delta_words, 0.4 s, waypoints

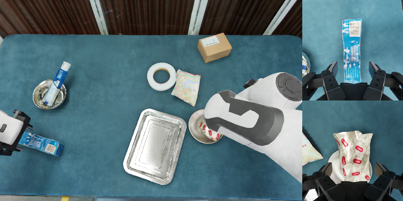R 248 750 237, -12 99 11, 69 16 -71, 85. L -432 726 160, 1 100 0, -30 0 -96, 62. Camera 831, -1 93 37, 100 1 0

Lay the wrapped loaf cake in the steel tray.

R left 1 down 46 away 7 ccw 1 tipright 1 L away 1 tipaway 0
